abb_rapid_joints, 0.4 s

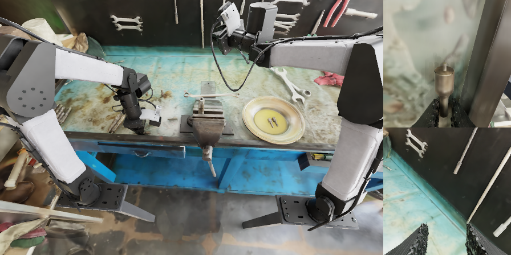R joints 26 117 90 17 -15 -22, 537 -36 272, 75 64 -16, 65 -68 33, 35. L joints -18 107 63 -57 5 64, 251 251 15, -21 -3 -98, -97 -13 22, 13. Camera -87 2 563, 56 6 -83, 7 -100 -3
T_ROB_R: MoveAbsJ [26.2,116.6,90.4,17.2,-14.5,-21.7], vmax, fine, tool0;
T_ROB_R: g_MoveTo 35.3;
T_ROB_L: MoveAbsJ [-18.3,107.4,63.5,-57.1,5.0,64.0], vmax, fine, tool0;
T_ROB_L: g_MoveTo 13.3;

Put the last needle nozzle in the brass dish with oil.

T_ROB_R: g_MoveTo 27.8;
T_ROB_L: MoveAbsJ [-18.3,107.4,63.5,-56.9,5.0,64.0], vmax, fine, tool0;
T_ROB_L: g_MoveTo 0.0;
